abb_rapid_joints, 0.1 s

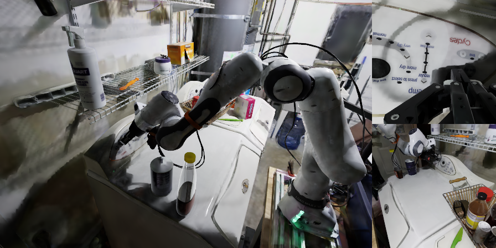R joints 13 31 -1 -106 -7 178 8, 780 179 107, 65 14 -74, -21 98 0, 0. Camera 260 658 619, 34 -78 -52, -90 -43 5
MoveAbsJ [12.6,30.5,-0.6,-105.6,-7.3,178.3,8.3], vmax, fine, tool0;
g_MoveTo 0.1;

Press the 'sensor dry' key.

MoveAbsJ [11.7,31.9,0.3,-103.9,-7.3,178.0,7.7], vmax, fine, tool0;
g_MoveTo 0.0;
